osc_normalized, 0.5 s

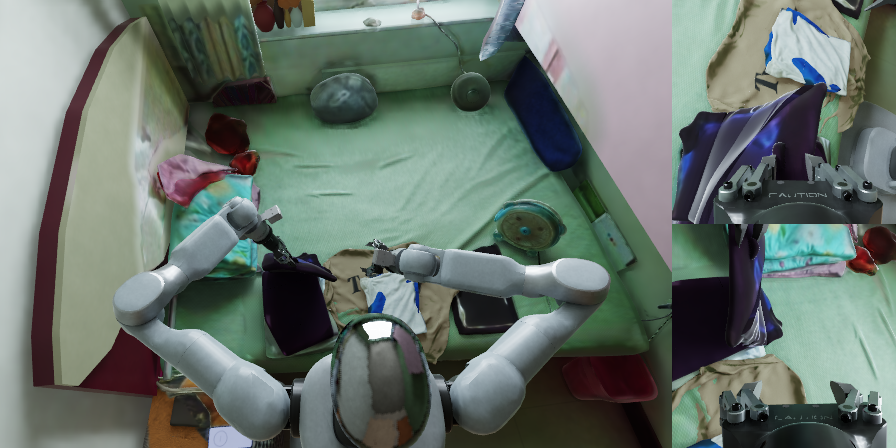R 457 -35 372, 44 41 -80, 89 -26 37, 77. L 457 211 341, -16 -42 -90, -89 -33 31, 32. Camera -23 49 1462, 49 1 -87, -2 -100 -2

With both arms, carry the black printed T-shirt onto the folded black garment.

[0.127, 0.387, 0.227, 0.059, -0.064, -0.019, -0.50, 0.217, -0.017, 0.343, 0.162, 0.186, -0.088, 1.00]
